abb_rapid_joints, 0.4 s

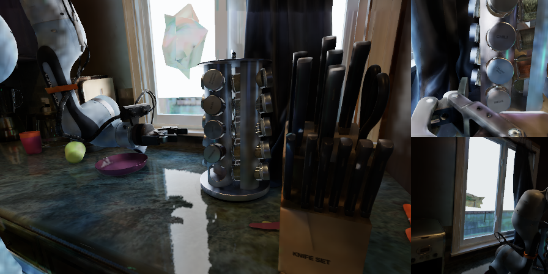R joints 41 35 -17 -128 -71 92 -18, 475 -79 139, 16 -99 3, -99 -16 -2, 88. Camera -47 -405 278, 88 42 -24, 42 -91 -4
MoveAbsJ [41.3,34.7,-17.1,-128.4,-71.3,92.1,-18.3], vmax, fine, tool0;
g_MoveTo 88.2;

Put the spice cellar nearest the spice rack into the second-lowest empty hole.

MoveAbsJ [41.4,33.5,-17.2,-129.3,-70.9,92.4,-19.5], vmax, fine, tool0;
